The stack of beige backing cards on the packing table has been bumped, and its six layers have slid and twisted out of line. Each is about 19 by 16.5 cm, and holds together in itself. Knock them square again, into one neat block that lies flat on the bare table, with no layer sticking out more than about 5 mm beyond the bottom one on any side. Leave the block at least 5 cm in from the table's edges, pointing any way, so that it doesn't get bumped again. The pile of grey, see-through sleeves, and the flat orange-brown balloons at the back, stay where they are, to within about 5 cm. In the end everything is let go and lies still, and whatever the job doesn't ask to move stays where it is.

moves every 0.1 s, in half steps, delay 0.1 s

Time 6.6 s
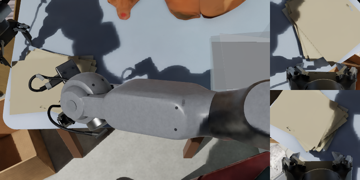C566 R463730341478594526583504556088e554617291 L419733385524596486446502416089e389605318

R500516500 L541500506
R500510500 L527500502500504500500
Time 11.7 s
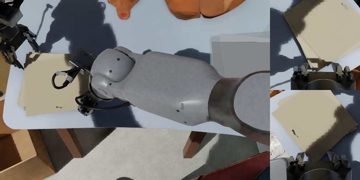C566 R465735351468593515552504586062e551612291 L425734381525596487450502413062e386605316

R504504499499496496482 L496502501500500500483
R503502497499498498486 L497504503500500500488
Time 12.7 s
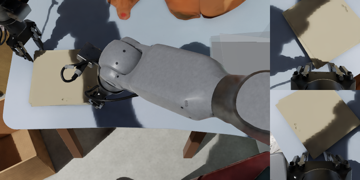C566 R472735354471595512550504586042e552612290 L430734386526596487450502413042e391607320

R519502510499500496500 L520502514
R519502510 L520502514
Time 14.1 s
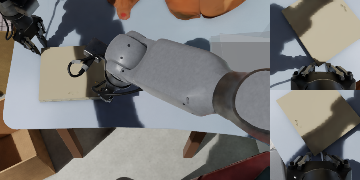C566 R477736356475596511551504586025e552610290 L433734389525596488450502413026e395608322

R500500496 L503500501
R505498491 L498500507
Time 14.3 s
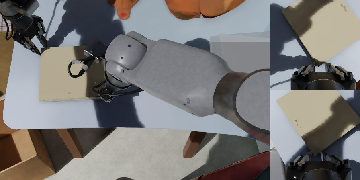C566 R477736356474596511551503586025e552610290 L433734389525596488451502413026e395609322

R505498490e492476497 L497500508
R503500492e487478499 L496500506
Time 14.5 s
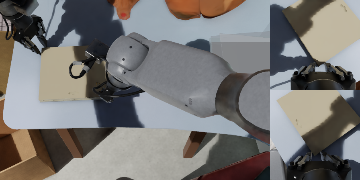C566 R478735355473596512551504586023e552610290 L433734390526596487450502413024e395609322

R505502496 L498500505
R505502496 L497500503
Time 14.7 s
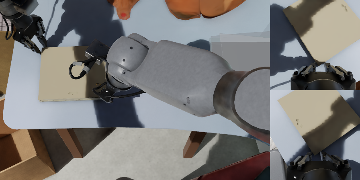C566 R477735355473596512550503586022e551608290 L433735390526596487450502413022e395609322

R505502496 L497498503
R505502496
R504502499
R504500499
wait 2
L499500503501500502514
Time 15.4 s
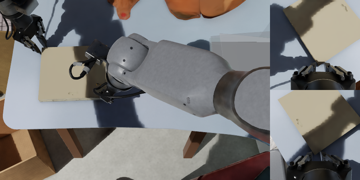C566 R478735354473596511550504586021e551607290 L433735390526596487450502413021e395609322

hold
L500500500500500500496
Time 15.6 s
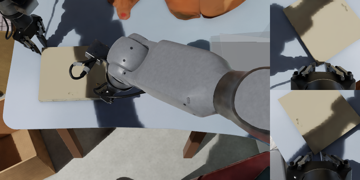C566 R478735354474596511550504586021e551607290 L433735390525596487450502413028e395609322

L500500500500500500489
L500500500500500500490
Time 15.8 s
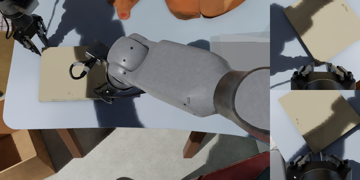C566 R478735354474596511550504586021e551607290 L433734390525596487450502413027e395609322

hold
hold
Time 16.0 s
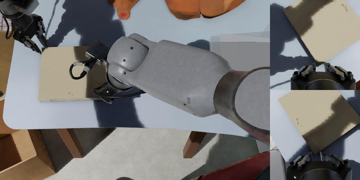C566 R478735354474596511551504586021e551607290 L433734390525596487450502413022e395609322

hold
R506496498500500500518 L494496502500500500518
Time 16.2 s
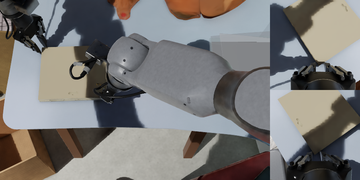C566 R478735354474596511551504586021e551607290 L433734390525596487450502413022e395609322

R510492494501500502518 L490494506500500500518
R514480492501500502531 L486480508500500500531
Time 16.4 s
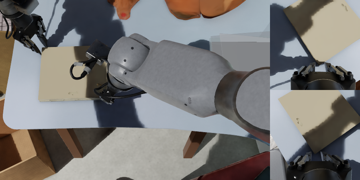C566 R479735354473596511551504586030e552607289 L433734390525596487450502413031e395609322

R512470493503498501521 L483468507500500500521
R512454493503498501530e510454481 L482452509500500500530
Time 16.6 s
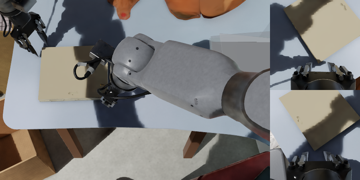C566 R480733353473596512551504586048e554605288 L431732391525596487450501413048e395609322

R512444491501500504520e510446477 L481442512500500500520
R514444492503500501528 L482442514502498499527
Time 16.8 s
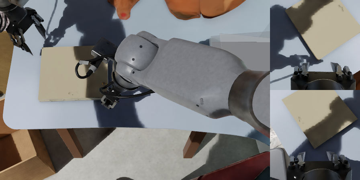C566 R481728352472595512550504586065e555601286 L430727392525596487450501414065e394607321

R516450492503500501518 L484448513502498499518
R506472493501500502512 L490470506500500500511
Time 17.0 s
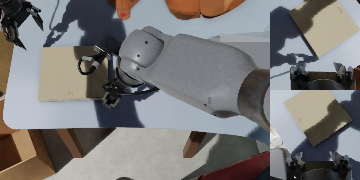C566 R483722352472595513550503586080e557596284 L428722393525596487450502413081e393605320

R499490498 L496490501
R495500498e492494501
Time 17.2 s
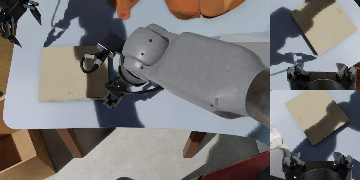C566 R484720351471595513551503586087e558594283 L427719394525596488450502413087e392604319

R495500498e492494501
hold
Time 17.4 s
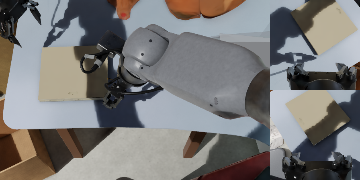C566 R484720351471595513551504586087e558594283 L427719394525596488450502413087e392604319

hold
hold
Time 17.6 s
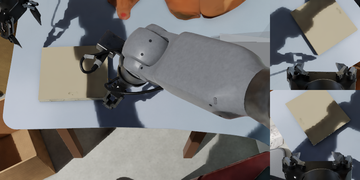C566 R484720351471595513551503586087e557593283 L427719394525596488450502413087e392604319

hold
hold
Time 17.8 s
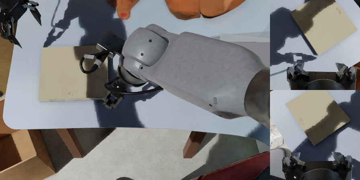C566 R484720351471595513551503586087e557593283 L427719393525596487450502413087e392604319

hold
hold
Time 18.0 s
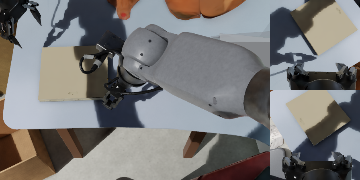C566 R484720351471595513551503586087e557593283 L427719393525596487450502413087e392604319

hold
hold
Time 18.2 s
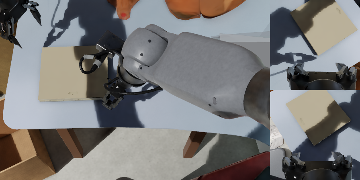C566 R484720351471595513550503586087e557593283 L427719393525596487450502413087e392604319

hold
hold
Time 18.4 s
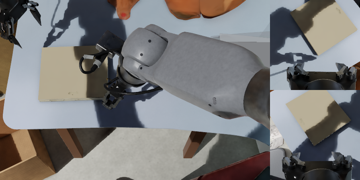C566 R484720351471595513551503586087e557593283 L427719393525596487450502413087e392604319

hold
hold
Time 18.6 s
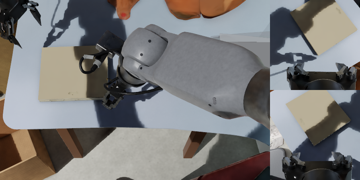C566 R484720351471595513551503586087e557593283 L427719393525596487450502413087e392604319

done
